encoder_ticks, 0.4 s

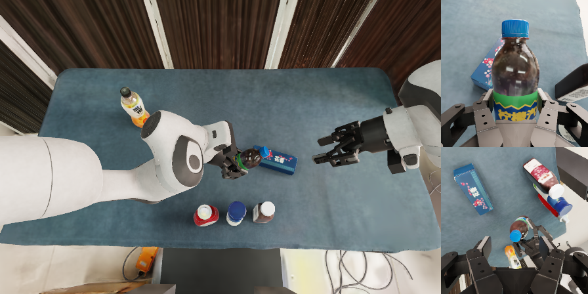R joints -55 -6 32 -131 43 102 39, 453 -280 279, 2 67 -74, -81 44 38, 65. L joints 39 31 -68 -136 -31 164 42, 466 -87 144, 1 -65 -76, -98 -14 11, 54. Camera 213 -26 863, 39 0 -92, 1 -100 0
1423,1979,2412,560,2536,3206,2486,65,2492,2403,1274,496,1692,3912,2528,54

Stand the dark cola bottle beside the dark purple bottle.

1442,1962,2445,565,2489,3256,2598,65,2475,2544,1228,524,1693,3992,2625,14
